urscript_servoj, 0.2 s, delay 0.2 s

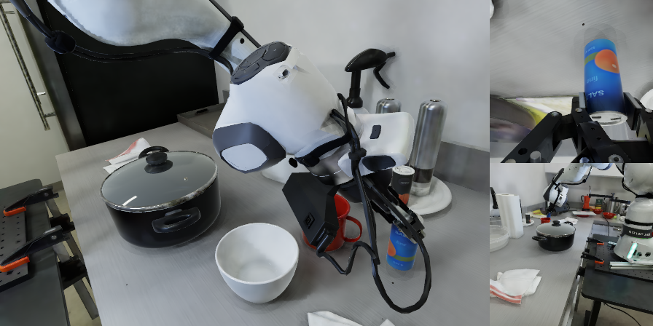R joints -44 58 9 -86 27 183 -41, 648 -522 95, 54 -31 -78, 48 88 -2, 41. Camera 262 -668 396, 50 74 -44, 80 -59 -9
servoj([-0.7710, 1.0056, 0.1653, -1.4937, 0.4635, 3.1942, -0.7146])
rq_move(136)

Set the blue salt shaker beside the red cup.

servoj([-0.8155, 0.9682, 0.2076, -1.6247, 0.4797, 3.2880, -0.7110])
rq_move(253)
